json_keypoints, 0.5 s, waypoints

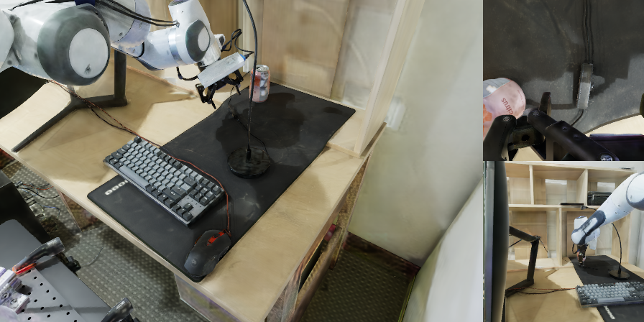R 831 114 52, 29 -17 -94, -82 47 -34, 88. Camera 96 -487 614, 61 45 -66, 59 -81 0
{"arm": {"points": [795.9, 134.2, 164.7, 875.1, 88.8, 69.9, 786.7, 139.3, 33.5]}}

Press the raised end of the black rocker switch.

{"arm": {"points": [797.0, 134.3, 163.3, 876.2, 88.3, 68.7, 788.1, 139.4, 32.0]}}
